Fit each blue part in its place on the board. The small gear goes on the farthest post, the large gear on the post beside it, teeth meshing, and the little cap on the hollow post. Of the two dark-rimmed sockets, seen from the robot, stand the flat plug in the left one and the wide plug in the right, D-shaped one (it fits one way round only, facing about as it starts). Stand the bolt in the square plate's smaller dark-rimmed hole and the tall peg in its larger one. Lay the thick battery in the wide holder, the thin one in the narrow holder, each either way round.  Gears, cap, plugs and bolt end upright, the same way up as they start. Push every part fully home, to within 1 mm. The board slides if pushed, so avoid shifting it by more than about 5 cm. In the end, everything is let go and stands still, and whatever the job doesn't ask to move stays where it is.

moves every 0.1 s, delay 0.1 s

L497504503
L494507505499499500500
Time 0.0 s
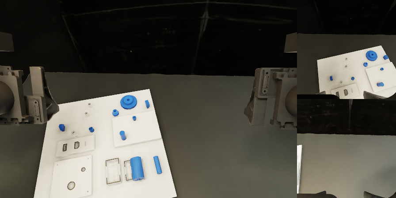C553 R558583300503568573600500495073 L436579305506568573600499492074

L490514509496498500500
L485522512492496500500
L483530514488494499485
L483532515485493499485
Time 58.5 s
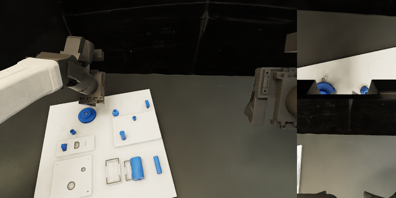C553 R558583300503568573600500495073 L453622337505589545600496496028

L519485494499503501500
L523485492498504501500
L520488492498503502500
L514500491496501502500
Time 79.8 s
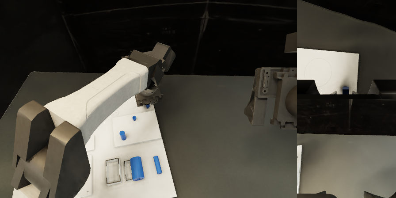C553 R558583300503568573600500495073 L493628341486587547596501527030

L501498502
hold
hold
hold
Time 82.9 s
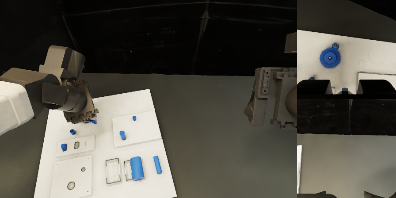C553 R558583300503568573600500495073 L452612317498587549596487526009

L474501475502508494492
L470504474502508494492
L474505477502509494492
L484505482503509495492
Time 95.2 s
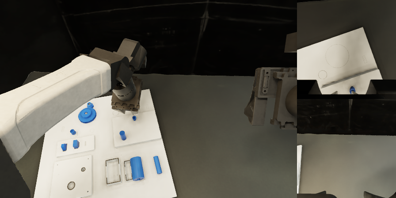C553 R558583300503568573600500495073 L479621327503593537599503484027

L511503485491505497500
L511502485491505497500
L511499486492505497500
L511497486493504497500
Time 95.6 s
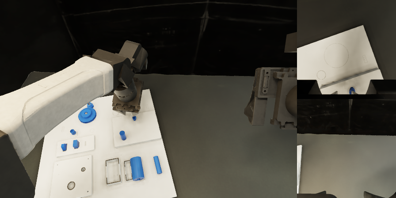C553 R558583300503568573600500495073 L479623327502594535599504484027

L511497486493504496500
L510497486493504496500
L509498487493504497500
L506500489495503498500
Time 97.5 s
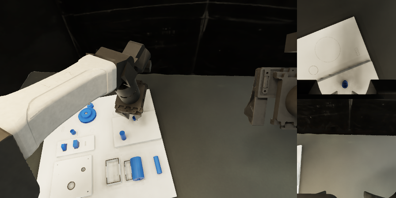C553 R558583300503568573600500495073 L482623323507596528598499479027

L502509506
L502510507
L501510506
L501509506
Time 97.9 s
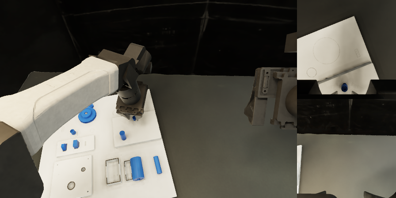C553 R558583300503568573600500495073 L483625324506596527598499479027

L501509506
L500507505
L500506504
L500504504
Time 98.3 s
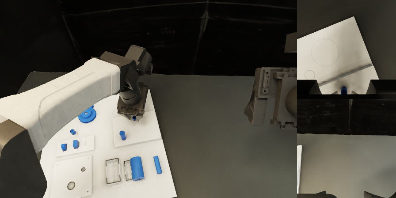C553 R558583300503568573600500495073 L483626325507596528598499479027

L499504503
L499504503
L499504502
L499502502
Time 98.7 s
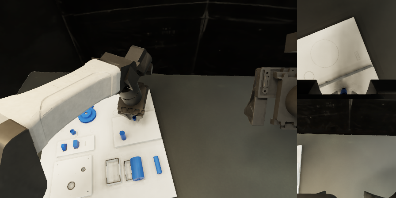C553 R558583300503568573600500495073 L483627325507596528598499479027

L499501502
hold
hold
hold
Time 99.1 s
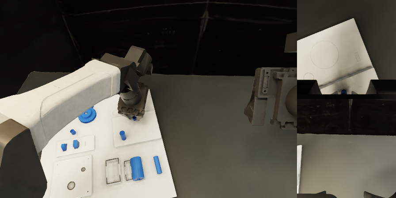C553 R558583300503568573600500495073 L483627326507595529598499479027

hold
hold
hold
L500500499500500500474
L500500499500500500474
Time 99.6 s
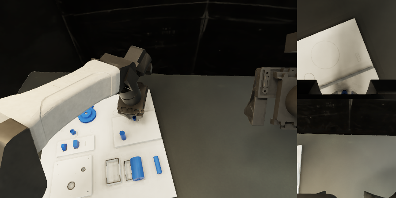C553 R558583300503568573600500495073 L483628326507595529598499479020

L500500499500500500488
L500499499500500500491
L500499499500500500491
L500499499500500500491
L501488500501500500491
L501476501503500499491
L501463501503500499491
L500450500503500498491
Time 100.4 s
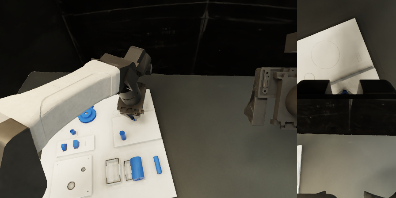C553 R558583300503568573600500495073 L483628326507595529598499479010

L492441491504500497491
L484439481504501495491
L474445470503501495491
L469455464502501494491
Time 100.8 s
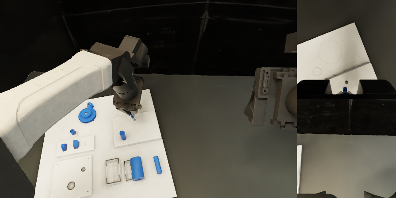C553 R558583300503568573600500495073 L480617324509595531598498479010

L469467463501502494491
L472478464501503494491
L475481468502503493491
L476481470504503492491
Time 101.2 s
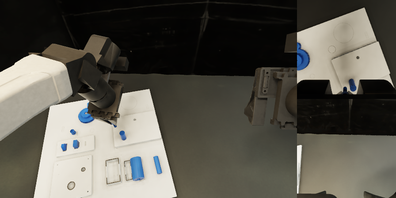C553 R558583300503568573600500495073 L468611311511595528598494480010

L477482473506503491491
L477485474508504491491
L477487475508504492491
L478493477508504492491
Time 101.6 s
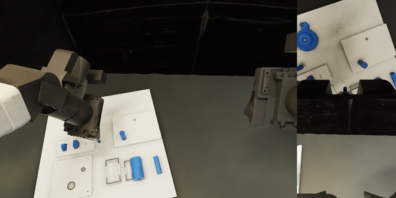C553 R558583300503568573600500495073 L458611299517595527597489480010

L479497478508504492491
L482499482507504493491
L485503486507505494491
L489505492508505495491
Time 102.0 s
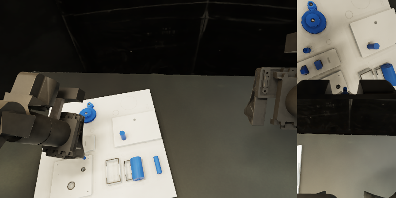C553 R558583300503568573600500495073 L449614289522594528596483480010

L493505495508504496491
L497504500507504497491
L500502506507503497491
L501502509507502497491
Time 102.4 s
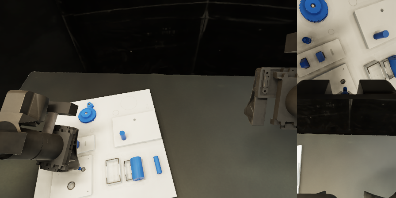C553 R558583300503568573600500495073 L446620285525593527596481477010

L500502508506502498491
L501498507505501498491
L502498507504501499491
L502499506502501499491
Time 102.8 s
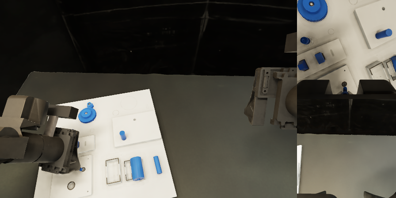C553 R558583300503568573600500495073 L446623285526592529595480476010

L501502504500501499491
L501504502499501499491
L501504502498501499491
L502501503
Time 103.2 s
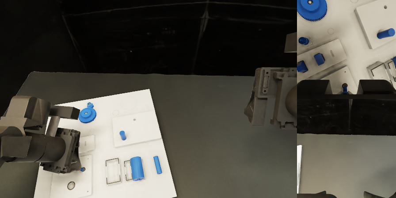C553 R558583300503568573600500495073 L446625285526593527595480476010

L502498504
L502495504
L502495504
L502495504
L502495504
L501495504
L502495504
L501495504
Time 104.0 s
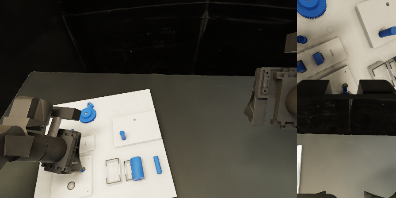C553 R558583300503568573600500495073 L446626285527593525595479476010

L501496504
L500496504
L500496504
L499497503
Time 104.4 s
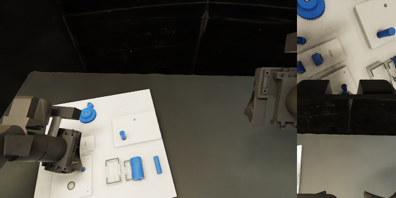C553 R558583300503568573600500495073 L446625285528593526595479475010

L499498502
L499500500
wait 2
L499501499
L499503499
L499504498499500500491
L499505498498500500491
L500506498
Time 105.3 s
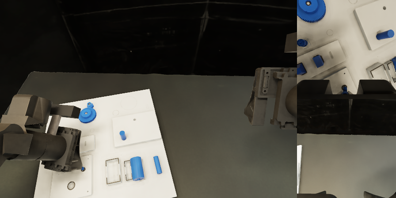C553 R558583300503568573600500495073 L446624286528592527595479475010

L500506497497500500491
L500506498
L500506498
L501504498
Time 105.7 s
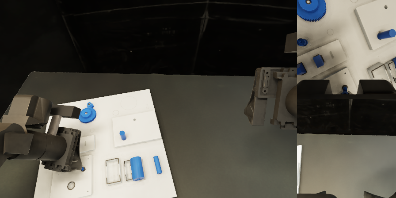C553 R558583300503568573600500495073 L446625286527593526595479476010

L501503498
L501503499
L501502499
L500502499
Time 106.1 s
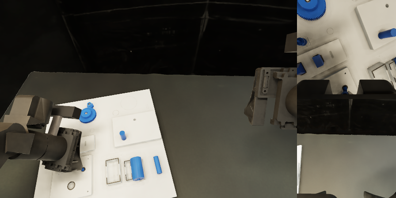C553 R558583300503568573600500495073 L446626286528593525595478476010

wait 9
L497500500500498501491
L495499501501497501491
L495499501
L494499501501497501491
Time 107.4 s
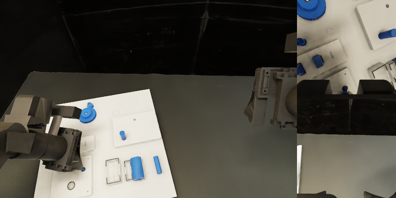C553 R558583300503568573600500495073 L446626286528593525595478476010

L493499501501497501491
L494499501501497501491
L495499501
L496500501
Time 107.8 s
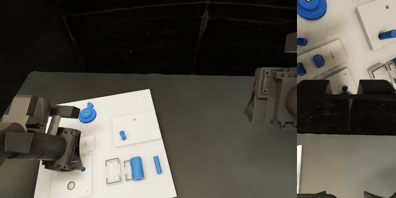C553 R558583300503568573600500495073 L446626286529592525594477477010

L496501500
L496501500500498502491
L496502500
L496503500
L496504499499498502491
L496504499
L496504499
L496503500
L496503500
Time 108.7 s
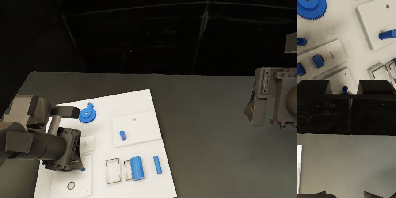C553 R558583300503568573600500495073 L446626286529593524594477477010

L496503500
L496502500
L496502500
L496502500
L496502500
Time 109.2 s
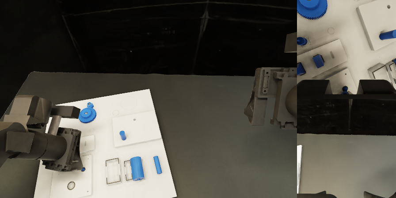C553 R558583300503568573600500495073 L446626286529593524595476478010

L496502500
L496502500
L496502500
L496502500
L497502500
L497502499
L497501500
L498501499501501508491
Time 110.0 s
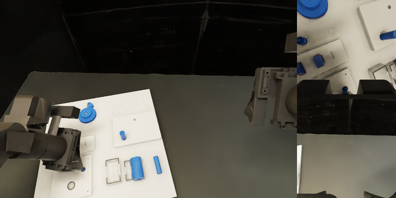C553 R558583300503568573600500495073 L446626286529593525595476478010

L500500499502502514491
L501500499503502519491
L501500499504502522491
L500500500503500516491
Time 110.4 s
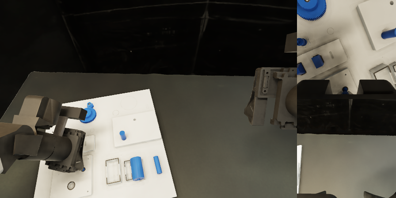C553 R558583300503568573600500495073 L446627286518595526596488475010

L499500500502499509491
L499501500500498503491
L499503500
L500504500499499502491
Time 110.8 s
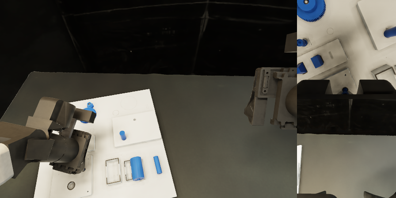C553 R558583300503568573600500495073 L447627286509596527597498475010

L500505500498500502491
L499504500
L499503500
L500503500
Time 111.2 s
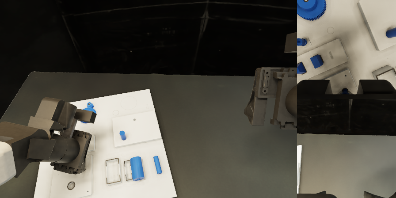C553 R558583300503568573600500495073 L447628286509596527597498476010

L500503500
L500503500
L500502500
L499503500
L499503500
L499502500
L500502500
L500502500
L499502500
L499502500
L500501500499501502520
L500500500499501502520
L499500500499501502519
L507497499499502497500
L510490500501502495500
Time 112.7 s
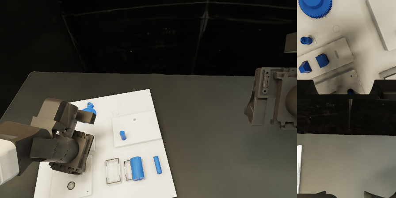C553 R558583300503568573600500495073 L444629286503596526597503477031

L510484501503502495500
L510480502503502495500
L510475502504502495500
L513464504504502495500
L517454506504502494500
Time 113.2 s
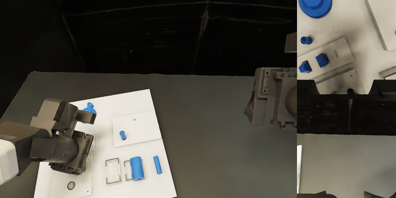C553 R558583300503568573600500495073 L444629286503596526597503477030

L528452515504502494500
L539456522505501493500
L544467519504501492500
L550481514499501491500
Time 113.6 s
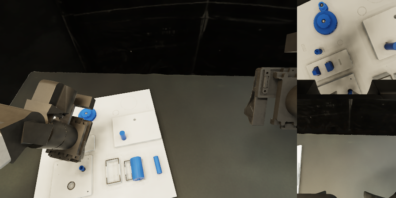C553 R558583300503568573600500495073 L447618293501594533597507478029

L551488511497501491500
L554488514497500491500
L545486509498501490500
L542487507499500490500
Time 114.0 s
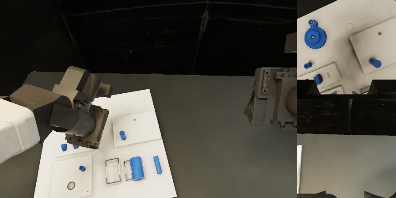C553 R558583300503568573600500495073 L457616300500594534597508479029

L539489505498500490500
L541491506498501490500
L542491504498502490500
L538493501497502490500
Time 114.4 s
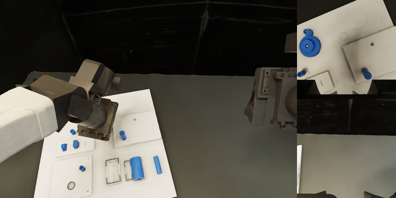C553 R558583300503568573600500495073 L462616304500593536598507481029

L535493501497502491500
L533494500497502491500
L532495498497503491500
L532494496497503491500
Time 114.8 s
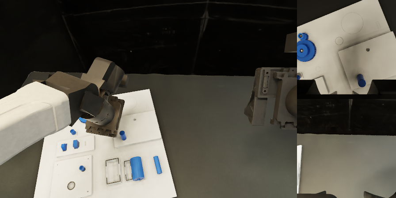C553 R558583300503568573600500495073 L466618307499593536598508482029

L531494497497503490500
L530493497497503490500
L528494496497503490500
L527493495497503490500
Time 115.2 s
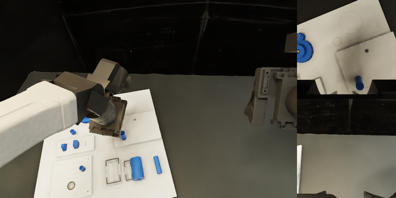C553 R558583300503568573600500495073 L467619307499594535598508482029

L527491495497504490500
L527490495498504490500
L527490495498504490500
L527490495498504490500
L527490495498504490500
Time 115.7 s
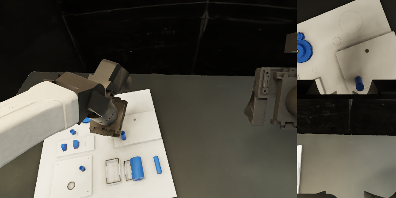C553 R558583300503568573600500495073 L467619307499594534598508483029

L525491494497503490500
L519495493496503492500
L512499491495502494500
L508501492496502495500
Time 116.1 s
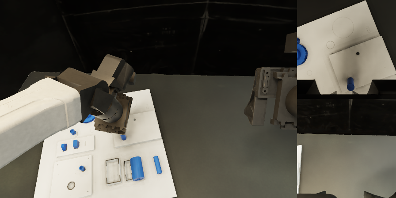C553 R558583300503568573600500495073 L472617308503593536598504481029

L505502494497501497500
L503501497
L501501498
hold
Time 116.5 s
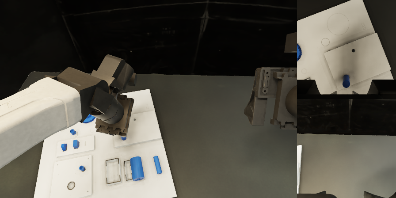C553 R558583300503568573600500495073 L474617306507594532598500480029

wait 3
L499508503
L500514505
L500515505
L501517507
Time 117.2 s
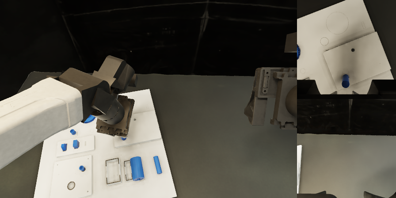C553 R558583300503568573600500495073 L474618306507595531598500480029

L501516508
L501515510502501499500
L501514510
L501512509
